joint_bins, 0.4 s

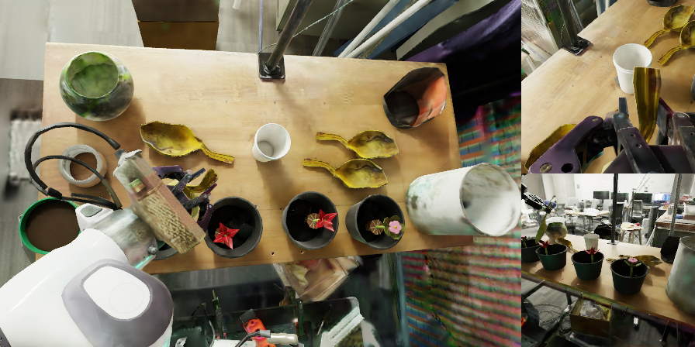R joints 14 -2 25 -125 -59 112 -58, 524 192 257, 54 -59 -59, -77 -63 -8, 27. Camera 444 211 842, 16 -21 -97, -2 -98 21

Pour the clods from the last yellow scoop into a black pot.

131 130 133 128 122 118 135 0
